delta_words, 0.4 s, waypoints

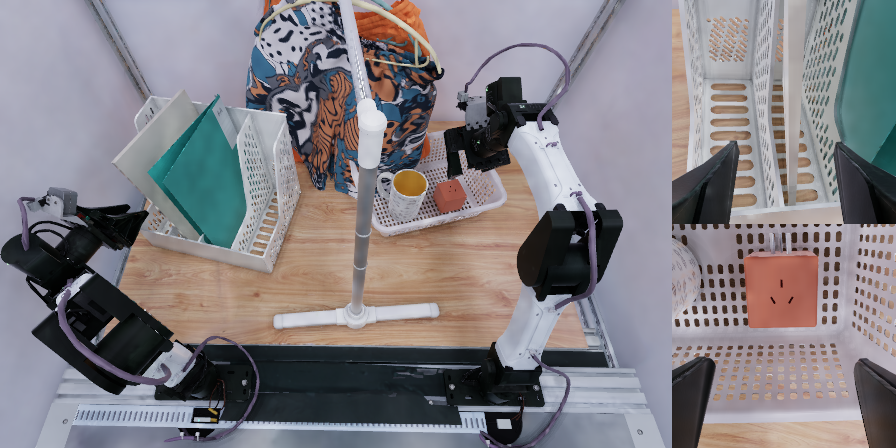R 299 688 558, -12 88 46, 97 1 24, 76. L -437 646 422, 39 1 92, 90 -19 -38, 49. Camera 858, -1 86 51, 100 1 0

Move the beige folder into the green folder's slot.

R right 0 open 1 L right 29 down 6 away 55 tipaway 1 tipleft 1 open 1
